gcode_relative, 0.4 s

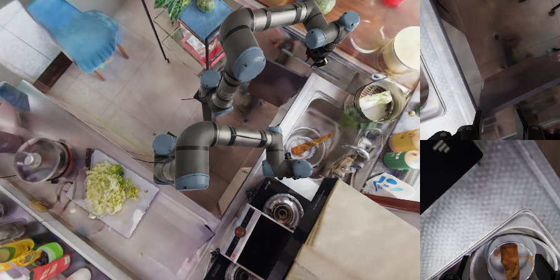R 627 74 797, 13 19 -97, -78 63 2, 72. L 410 610 887, 0 0 -100, -94 34 0, 40. Camera 281 -199 1888, -9 13 -99, 83 56 0

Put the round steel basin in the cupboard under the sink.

T1 G91 G1 X-7.7 Y-18.2 Z11.4 A-0.9 B1.0 C-0.9 S72.4
T2 G91 G1 X0.0 Y0.0 Z0.0 A0.0 B0.0 C0.0 S39.8
